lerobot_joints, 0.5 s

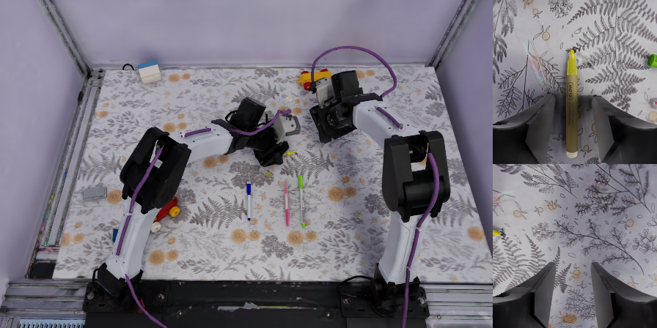R joints 11 114 82 -30 -7 -15, 442 -203 62, 44 22 -87, 47 -88 2, 38. L joints -36 130 89 -8 29 29, 405 -67 20, 19 -74 -65, -97 -25 0, 38. Camera -180 -15 978, 50 4 -87, 2 -100 -3
{"right_j1.pos": 10.8, "right_j2.pos": 114.1, "right_j3.pos": 82.3, "right_j4.pos": -30.4, "right_j5.pos": -7.2, "right_j6.pos": -15.1, "right_grip.pos": 44, "left_j1.pos": -36.0, "left_j2.pos": 130.4, "left_j3.pos": 89.0, "left_j4.pos": -7.5, "left_j5.pos": 29.3, "left_j6.pos": 28.5, "left_grip.pos": 45}

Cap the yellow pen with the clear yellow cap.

{"right_j1.pos": 10.8, "right_j2.pos": 114.1, "right_j3.pos": 82.3, "right_j4.pos": -30.4, "right_j5.pos": -7.2, "right_j6.pos": -15.1, "right_grip.pos": 45, "left_j1.pos": -35.9, "left_j2.pos": 131.1, "left_j3.pos": 88.9, "left_j4.pos": -6.8, "left_j5.pos": 29.3, "left_j6.pos": 28.7, "left_grip.pos": 27}
